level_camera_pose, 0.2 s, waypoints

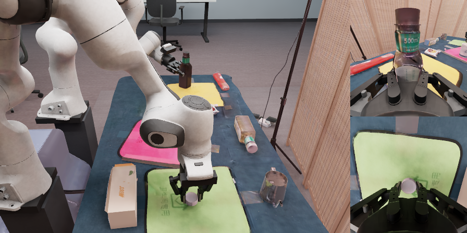R 51 619 546, 0 100 2, -99 0 -14, 37. L 58 568 1409, 74 33 -58, -61 -2 -79, 50. Camera 659, 0 52 85, 100 0 0
R513655387500600502401500486037 L515642602574533442439498421050

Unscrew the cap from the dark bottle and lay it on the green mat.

R515658387500600500401500487025 L515641603575533443440498420035
